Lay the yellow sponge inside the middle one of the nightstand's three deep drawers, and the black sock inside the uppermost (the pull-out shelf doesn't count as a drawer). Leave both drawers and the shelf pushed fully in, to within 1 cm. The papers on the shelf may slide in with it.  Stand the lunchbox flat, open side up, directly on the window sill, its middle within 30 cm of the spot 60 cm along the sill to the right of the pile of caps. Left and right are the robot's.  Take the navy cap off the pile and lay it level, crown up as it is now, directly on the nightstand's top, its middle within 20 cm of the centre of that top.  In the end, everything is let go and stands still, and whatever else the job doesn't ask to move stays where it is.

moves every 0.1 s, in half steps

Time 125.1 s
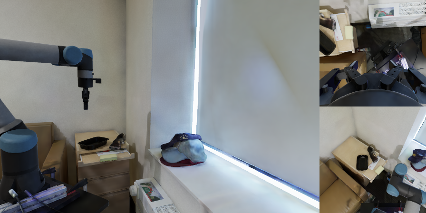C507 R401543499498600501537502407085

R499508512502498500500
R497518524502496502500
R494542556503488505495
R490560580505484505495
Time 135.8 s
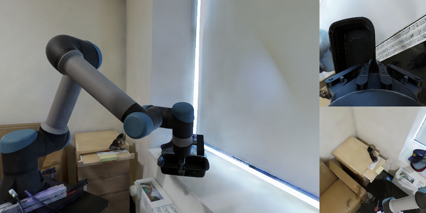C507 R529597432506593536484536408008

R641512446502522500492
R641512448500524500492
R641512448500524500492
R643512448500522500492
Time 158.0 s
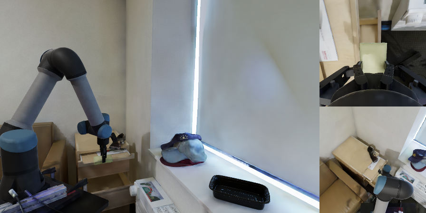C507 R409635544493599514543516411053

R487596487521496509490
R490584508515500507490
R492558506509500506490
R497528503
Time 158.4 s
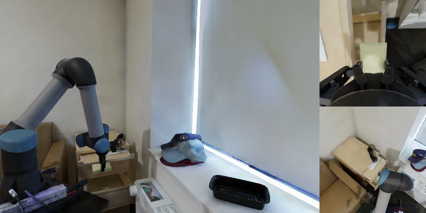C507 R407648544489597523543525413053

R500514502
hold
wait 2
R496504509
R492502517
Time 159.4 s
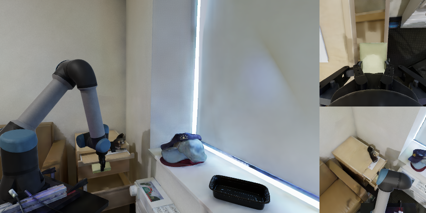C507 R405649549488597523543526413053

R481502539
R478502542
R472502551
R471502557
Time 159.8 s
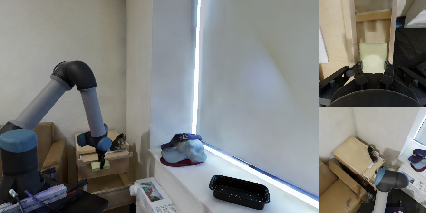C507 R401649556489597523543526413053

R465500566
R463500572
R464500568
R468502562
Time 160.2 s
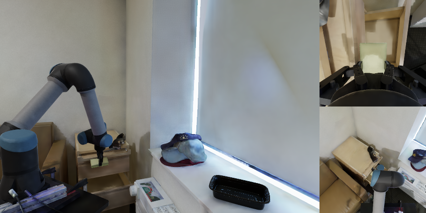C507 R395649568489597523543526413053

R472502551
R476502544
R483502531
R486502526
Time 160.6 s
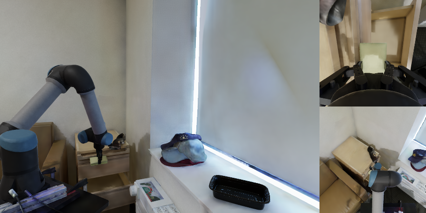C507 R392649575489597523543526413053

R491500514
R494500507
hold
hold
R506508491497500497490
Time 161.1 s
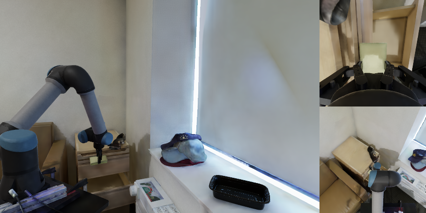C507 R391649577489597523543525413054

R515514481493500496490
R532538456482500490490
R544558440472500488490
R539596447471500485490
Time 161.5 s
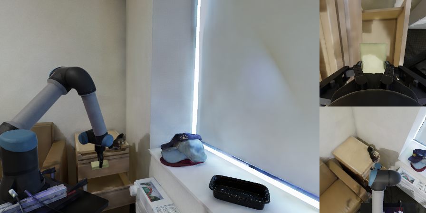C507 R397656569495599511544512411054

R524620468476500488490
R509640488485500493490
R503642495489500495490
R500644498495500497490
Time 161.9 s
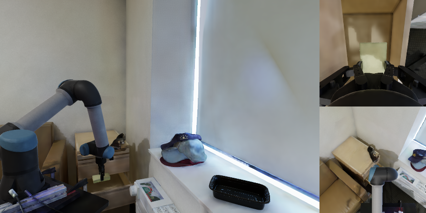C507 R399681566499600501544501410054

R500644500
R500640500
R500634500
R500606500
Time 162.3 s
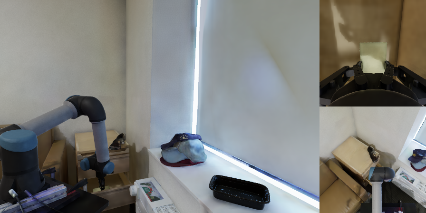C507 R399705566500600500544500410053

R498580500
R500550500
R500538500
R500518500
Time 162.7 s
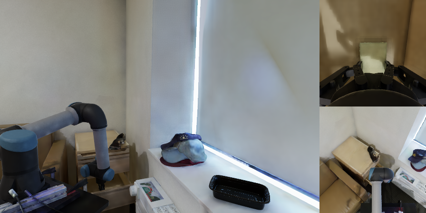C507 R399715566500600500544500410054

R500508500
hold
hold
R500500500500500500525
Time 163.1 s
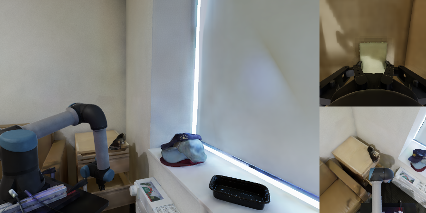C507 R399715566500600500544500410054

R500500500500500500524
R500500500500500500525
R500498500500500500520
R500484500500500500509
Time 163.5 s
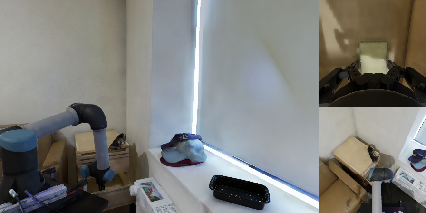C507 R399715566500600500544500410078

R500468500
R500426500
R500394500
R500370500
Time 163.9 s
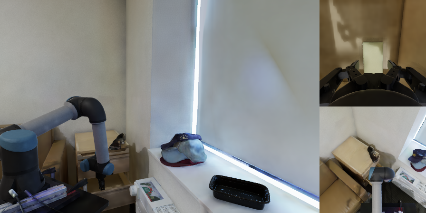C507 R399702566500600500544500410078

R502370502
R502402500
R502432500
R500470500
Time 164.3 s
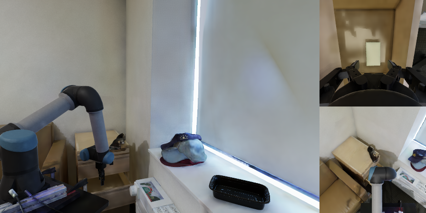C507 R399686566500600500544500410078

R500484500
hold
hold
R504496493500500500495
R509496486500500500495
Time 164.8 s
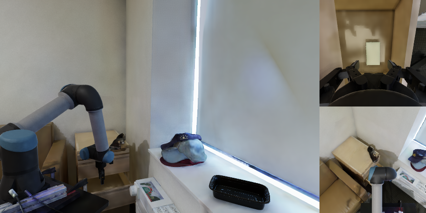C507 R399685566500600500544500410076

R520494466502500502481
R531490452505500503485
R539486435507500504468
R544486430508500502481
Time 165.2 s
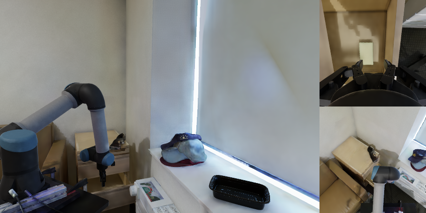C507 R404683556498600503545504411054

R545486426507500504464
R545486426507500504473
R545488428507500504465
R544490430506500501475
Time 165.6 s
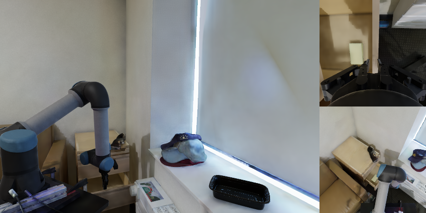C507 R412681543496600507544508411017

R537522443506500501477
R529550453504500501488
R514578472502500502494
R507582485
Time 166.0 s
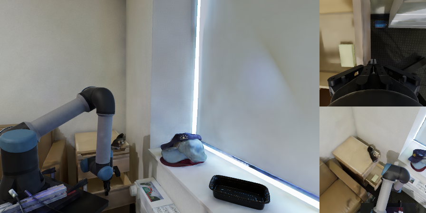C507 R417690535495599509544510411001

R498560508
R492536519
R490512524504500501499
R491508523507500504499
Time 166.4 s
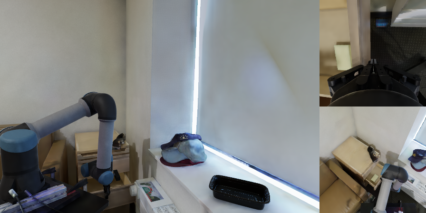C507 R416697538495599510544511411001

R491504521509500504499
R493502523509500504499
R492502527509500504499
R491502533511500507499
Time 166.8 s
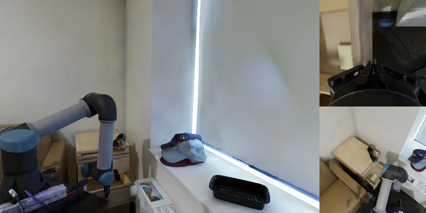C507 R414697542492598516544518412001

R489504541515500507499
R488504546519500508499
R485504556523500509499
R482504562524500512499
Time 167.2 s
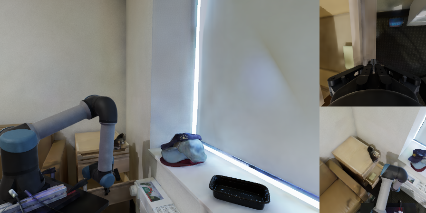C507 R412697551486595527543530415001

R479504573528500514499
R476504579529500515499
R474504586533500516499
R472504590535500516499
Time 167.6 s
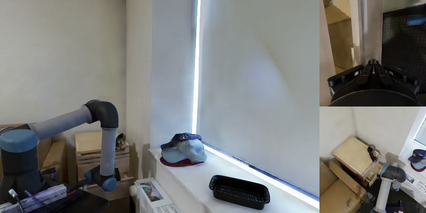C507 R407698565478587544539550422001

R473504590535500518499
R474504586531500515499
R477504575528500514499
R477504567526500512499
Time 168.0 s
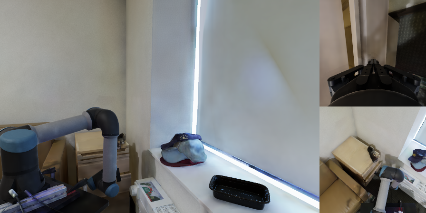C507 R403698580470574560533567434001

R482504553520500511499
R484504546517500508499
R489502532513500505499
R490502526511500505499
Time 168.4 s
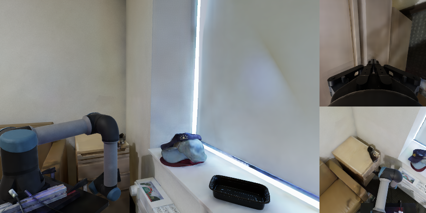C507 R401699587467566568529575441001

R495502513505500503499
R496502507
hold
hold
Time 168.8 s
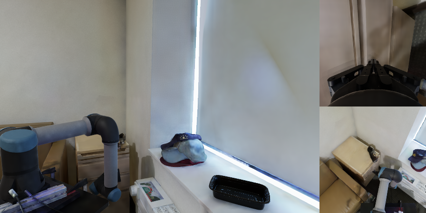C507 R400699589466564568528576442001

R504496491504500501514
R509490479506500501500
R515472469513500505515
R518458465517500508505
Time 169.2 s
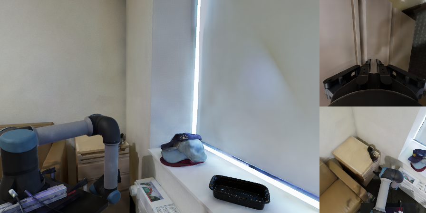C507 R402696585465560572527580446015

R515442477520500511519
R510438490520500511518
R505436503520500511534
R505436507520500511525
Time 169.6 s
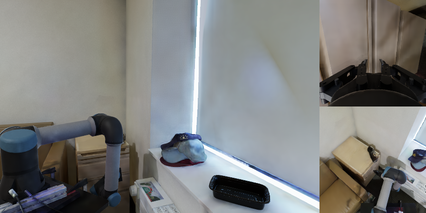C507 R403685583461548578521588457037

R504436511521500509534
R504434511521500509527
R504440509519500508530
R502446509517500508519
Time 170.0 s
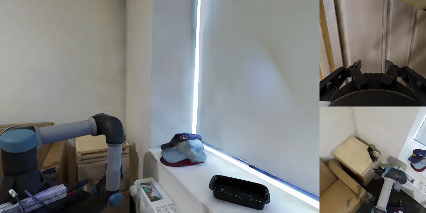C507 R403674585458536583516593468072

R505462507511500505517
R503474505507500504508
R504490501
R504494501
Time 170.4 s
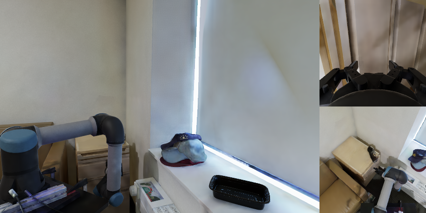C507 R403670586457531585514595472084

hold
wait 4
R496500509
R492500519
R486502528
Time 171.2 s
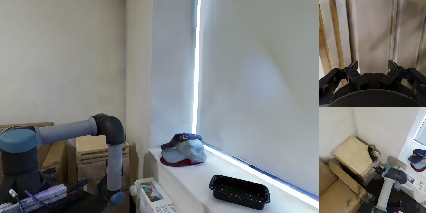C507 R403670588458531585514595472084

R484504527
R484504525
R487504520
R489506512
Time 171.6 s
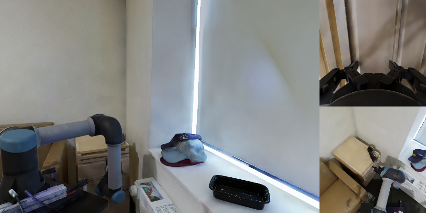C507 R401670592458531585514595472084

R493510505
R494510501
R496512499
R497510497
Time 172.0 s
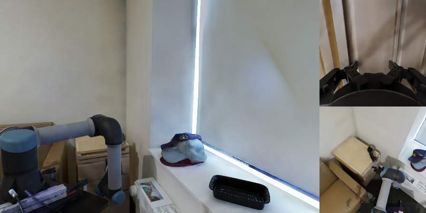C507 R401671593457531585514595472085

R497508495
R501508486
R507508477
R516508454
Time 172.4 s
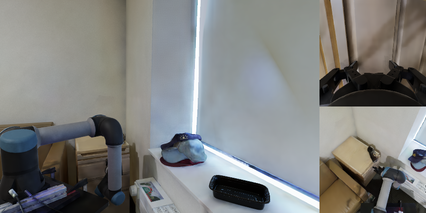C507 R402671590457531585514595473085

R524508438
R531508427
R531508427
R523508444
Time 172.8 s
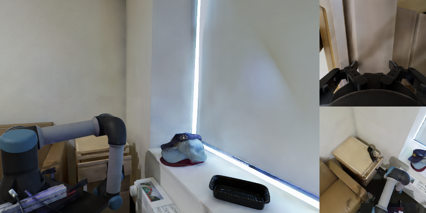C507 R408671579457530585514595473085

R516508458
R504510480
R501510488
R499510496
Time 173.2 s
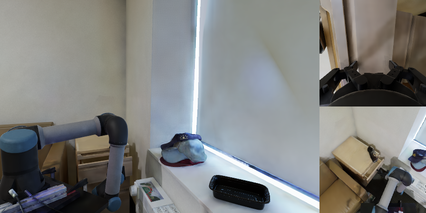C507 R410671575457530585514595473085

R499510496
R497510497
R497510497
R498510498
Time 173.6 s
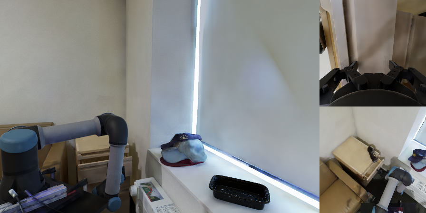C507 R409671575457530585514595473085

R498510498
R499502496
R499496496
R504496484
R510498476
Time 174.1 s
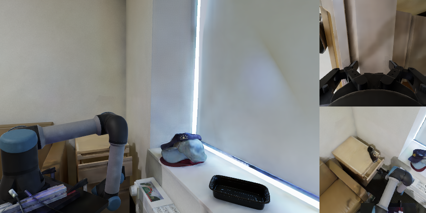C507 R410670574457531585514595472084

R511488470493502496500
R509474471485502493500
R501442476474500486500
R497418479467500484500
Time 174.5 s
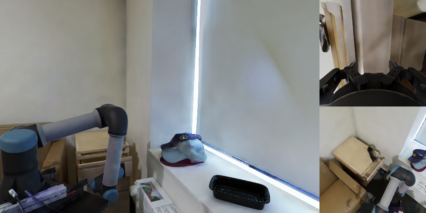C507 R411664569460542581519591462084

R481426502463500481500
R468450524463500481500
R456488541465500482500
R452504542465500484500
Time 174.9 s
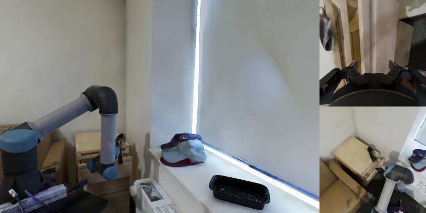C507 R406656573466564569528577443084

R466528525472500488500
R482534506479498491500
R500526484487500493500
R504510474489500495500
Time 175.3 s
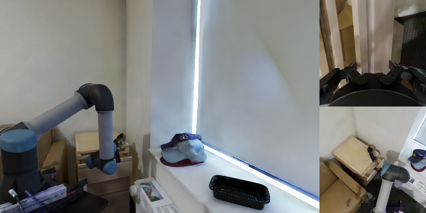C507 R404661574470574560533567434084

R507500467489500493500
R510498465487498495500
R516494440476500488500
R523492415467500484500
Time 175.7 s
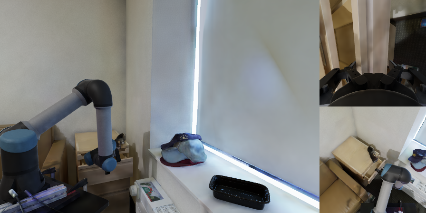C507 R406660566474582552536558427084

R530490392458500478500
R533490389456500478500
R531488388455500480500
R529490392457500480500
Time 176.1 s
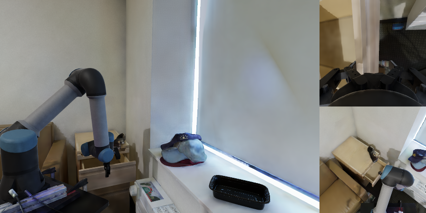C507 R413658547487595528542531415084

R520492418468500487500
R513496441478500489500
R502498472491500496500
R499500485
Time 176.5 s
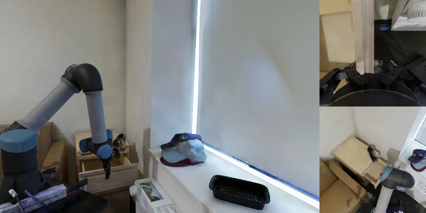C507 R415657538493598516544518412084

R495500495
R497500495
R497500497
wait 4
R498486500
R498472500498500500500
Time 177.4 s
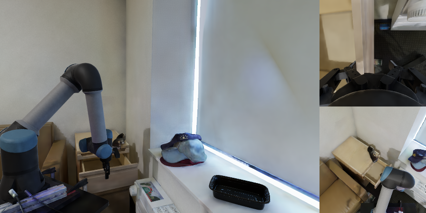C507 R415655537493598516544517412084

R496434507494504499500
R496406516492508498500
R494382544489530502500
R493378566490550506500
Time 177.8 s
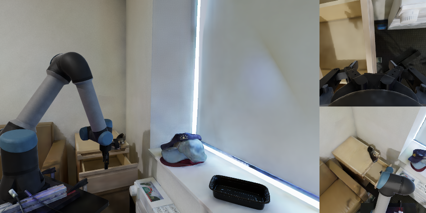C507 R414639541493599511533512406084

R491378584490564508500
R491378584490566506500
R494384591490568506500
R495388597490570508500
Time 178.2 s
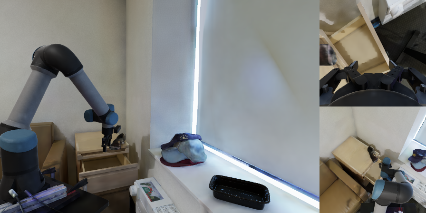C507 R412618557492599507491506401084

R499412615494570509500
R500430627496572509500
R505462641498570510500
R508482645500568510500
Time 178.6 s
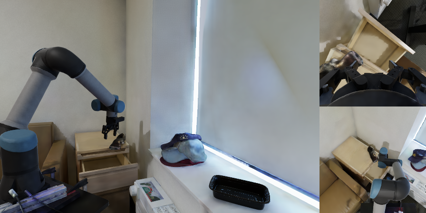C507 R413606579489599508448501415084

R510504648500566508500
R510510646500566508500
R510514646500566510500
R510514646502564511500
